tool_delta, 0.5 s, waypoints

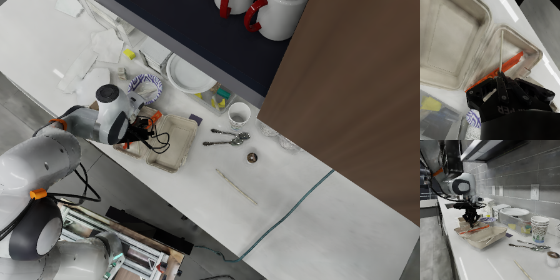R -307 1073 362, 0 100 0, -99 0 -13, 5. Camera 1125, 0 96 29, 100 0 0

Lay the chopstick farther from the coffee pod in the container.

R501497481500500500522
